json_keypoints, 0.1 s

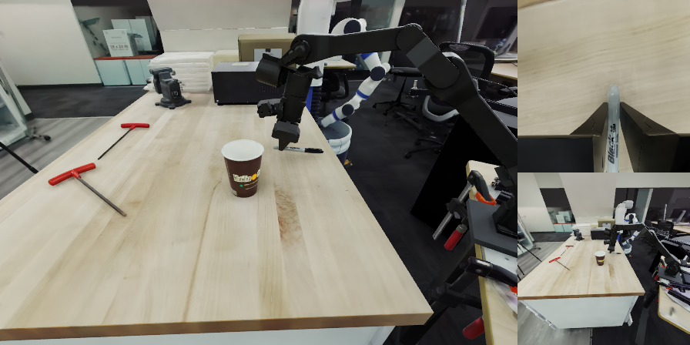R 512 42 41, 17 8 -98, 39 -92 -1, 8. Camera 255 547 334, 46 -69 -56, -84 -55 -1
{"arm": {"points": [491.8, 31.8, 158.4, 506.6, 54.8, 40.7, 517.4, 29.0, 40.4]}}

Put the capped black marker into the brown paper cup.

{"arm": {"points": [471.2, 42.0, 210.3, 511.4, 63.4, 98.8, 518.6, 44.8, 99.6]}}
